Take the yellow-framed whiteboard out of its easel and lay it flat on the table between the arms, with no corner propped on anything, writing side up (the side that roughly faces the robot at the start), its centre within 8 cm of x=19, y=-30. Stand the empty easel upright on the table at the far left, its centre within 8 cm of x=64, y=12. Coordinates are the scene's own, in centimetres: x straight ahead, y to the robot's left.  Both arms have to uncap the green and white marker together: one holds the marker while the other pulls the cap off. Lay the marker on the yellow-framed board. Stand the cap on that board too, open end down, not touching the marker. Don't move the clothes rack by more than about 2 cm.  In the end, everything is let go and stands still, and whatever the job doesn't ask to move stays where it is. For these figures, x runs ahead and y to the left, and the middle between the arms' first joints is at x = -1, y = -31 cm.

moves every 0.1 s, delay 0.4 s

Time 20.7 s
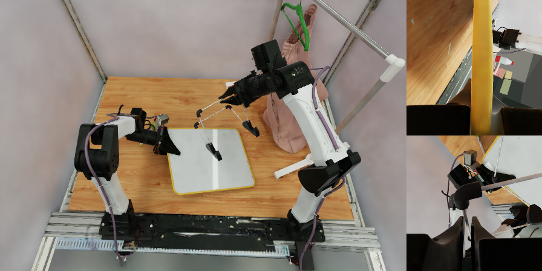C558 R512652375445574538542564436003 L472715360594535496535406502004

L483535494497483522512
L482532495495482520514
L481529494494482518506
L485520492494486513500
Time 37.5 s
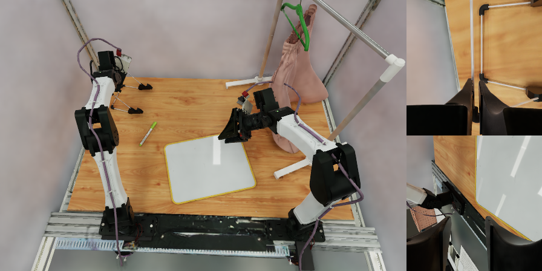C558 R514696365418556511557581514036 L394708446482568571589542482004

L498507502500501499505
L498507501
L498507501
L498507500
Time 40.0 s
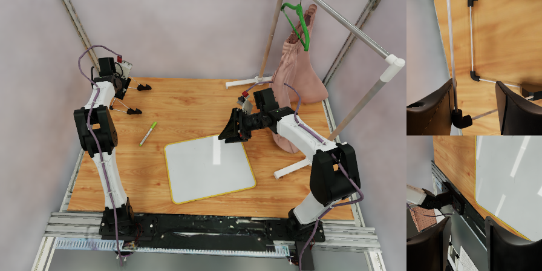C558 R514696365418556511557581514036 L395713439484572568590539479045

L532513474494505491500
L533518472494505489500
L536513471495505489500
L537506472497505488500
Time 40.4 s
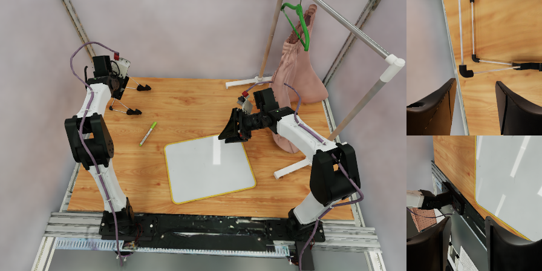C558 R514696365418556511557581514036 L400701430487569572589539478045

L536502474498505488500
L537503474498505487500
L536506473498505487500
L535507472498505488500
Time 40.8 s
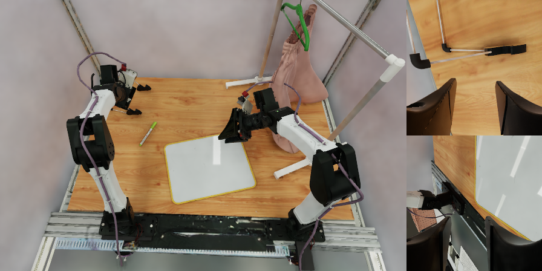C558 R514696365418556511557581514036 L408712422497577564591529470045

L535506472498505488500
L532502475498504488500
L529499479499503489500
L525497482500502490500
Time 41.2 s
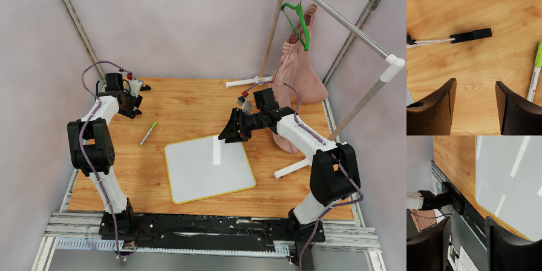C558 R514696365418556511557581514036 L417719412508581558592517464045

L519493488501502493500
L516492490501502494500
L515491492502501494500
L514493490501501494500
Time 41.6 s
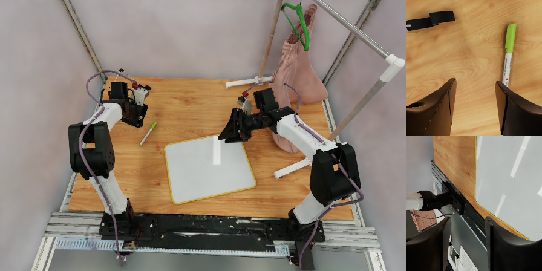C558 R514696365418556511557581514036 L424724405517583553591507460045

L514493489501501495500
L514492491501501495500
L513491492501501495500
L513491492501501495500
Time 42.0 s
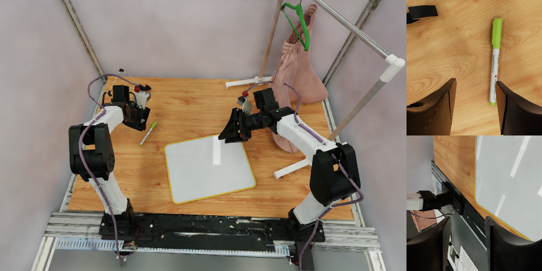C558 R514696365418556511557581514036 L426727402521584551591503458045

L512492492501501495500
L511491493501501496500
L509490495502501497500
L508488497502500497500
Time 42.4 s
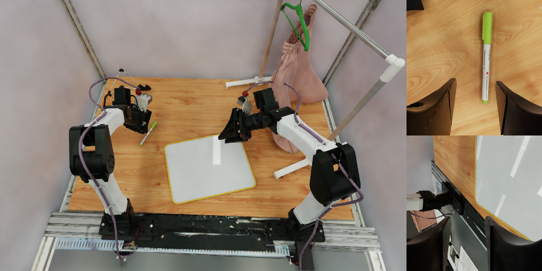C558 R514696365418556511557581514036 L428727400523584550591501458045

L507488497502500497500
L507488498502500497500
L507488498502500497500
L506489498
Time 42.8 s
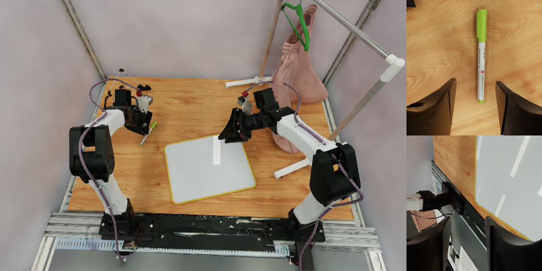C558 R514696365418556511557581514036 L429728399524584549590500457045

L505494497
L502500496
L501504496
L500504497
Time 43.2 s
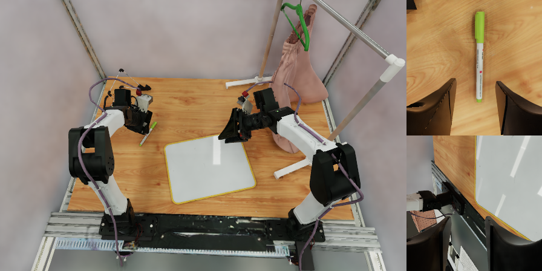C558 R514696365418556511557581514036 L430725399525582552590499457045

L499503498
L499503498
L499503499
L499502499
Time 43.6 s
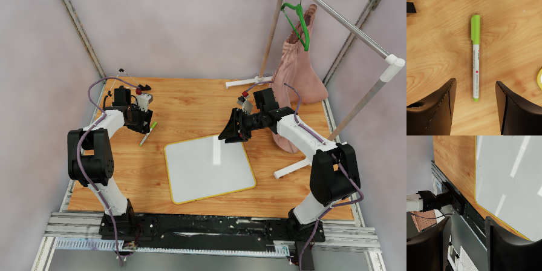C558 R514696365418556511557581514036 L431724399526582552590498457045

L499502500
hold
hold
hold
hold
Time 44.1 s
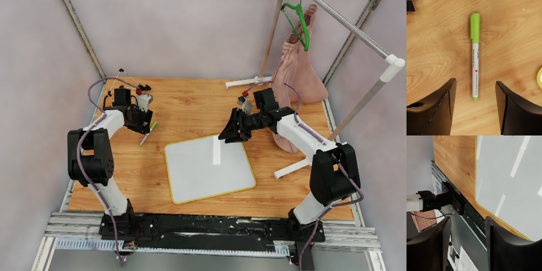C558 R514696365418556511557581514036 L431725398526582551590498457045

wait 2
L499509499
L498517498
L498525497
L497531497
L498528501502500500495
L498523505503500501495
L498517508505500501493
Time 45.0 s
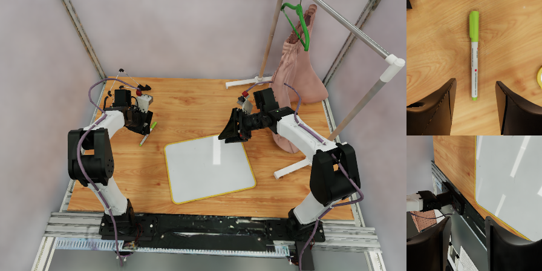C558 R514696365418556511557581514036 L431729396526583549590497457045

L498514508505500501500
L497513506504500501495
L497511506503500501500
L498508506503500501500
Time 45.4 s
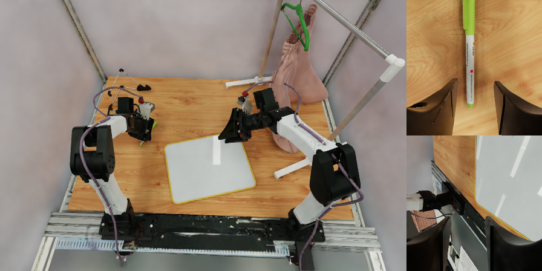C558 R514696365418556511557581514036 L431737395526584548590496458039

L498504504503500501500
L498504502
L498504501
L498504500
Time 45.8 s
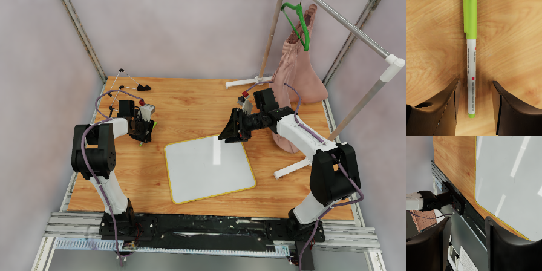C558 R514696365418556511557581514036 L431739397526583550590497457036

L498504500
L498504499500500500465
L498504498500500500465
L499504497499500500478
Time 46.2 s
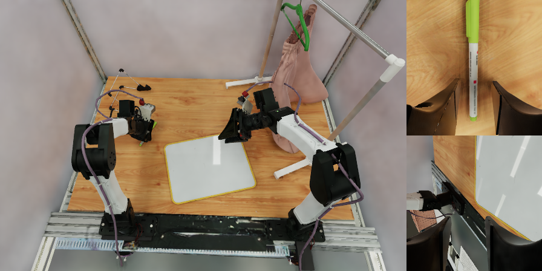C558 R514696365418556511557581514036 L431739397526582550590497457036

L498504497499500501493
L498504496498500501493
L498504496498500501493
L498504496
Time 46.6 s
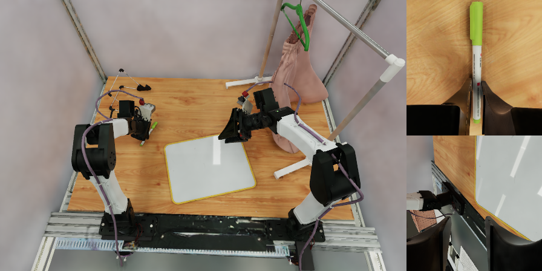C558 R514696365418556511557581514036 L431739398526581552590498457009

L498504496
L499493496
L501482496499500500492
L511471494501503498492
L522460493503506496492
L535457493507511494492
L546456496512514492492
L549463496512515491492
L549468493512515489492
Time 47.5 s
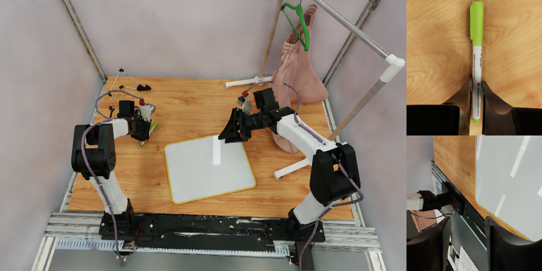C558 R514696365418556511557581514036 L432737395527582550590497456009

L549467495514515488492
L547465497516515488492
L550462496517516487492
L550460495517516487492
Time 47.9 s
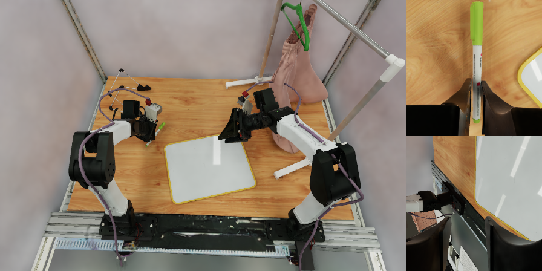C558 R514696365418556511557581514036 L444732391539578549583493444009

L548461493516516487492
L548461489516516486492
L547461487516517486492
L544462486515516486492
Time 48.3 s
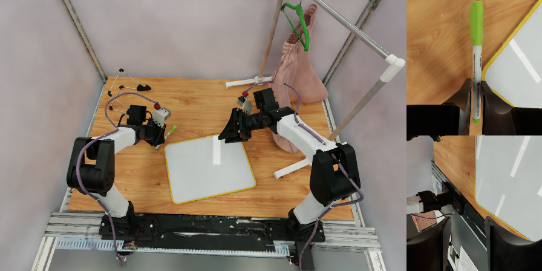C558 R514696365418556511557581514036 L455729386551571549575492434009

L544461483515517486492
L544461481514517485492
L541463480513516486492
L539463478513516486492
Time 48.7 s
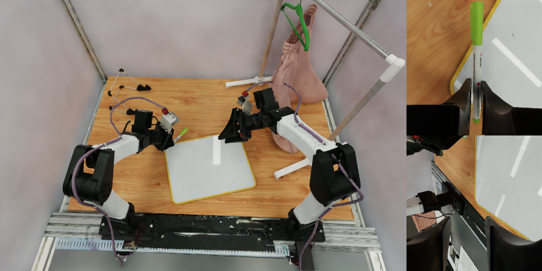C558 R514696365418556511557581514036 L466726379564562545563491423009

L535464479512515486492
L531466480511514487492
L528467483510513488492
L521471490508509490492
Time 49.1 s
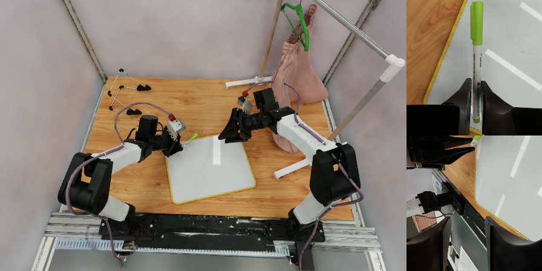C558 R514696365418556511557581514036 L476722372575553539550492414009

L518472491508508491492
L516474492507507491492
L516474490507508491492
L516474491506507492492
